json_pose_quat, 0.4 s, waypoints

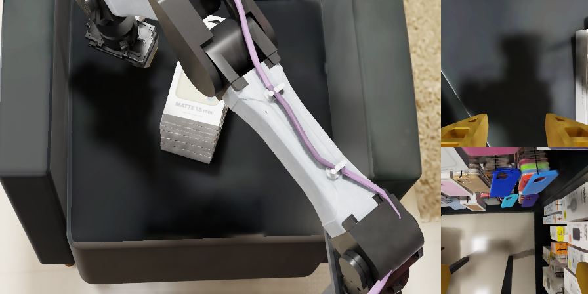R 274 -254 617, 47 0 -88, -1 -100 -1, 93. L -267 656 109, 12 20 -97, 89 -46 1, 39. Camera -271 14 1236, 11 38 -92, 99 -9 8
{"right": {"position": [0.274, -0.254, 0.617], "rotation": [0.001, -0.970, 0.005, -0.242], "gripper": 0.093}, "left": {"position": [-0.267, 0.656, 0.109], "rotation": [0.057, -0.849, -0.515, -0.105], "gripper": 0.039}}

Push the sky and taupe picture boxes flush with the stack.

{"left": {"position": [-0.262, 0.673, 0.067], "rotation": [0.104, -0.804, -0.563, -0.157]}}
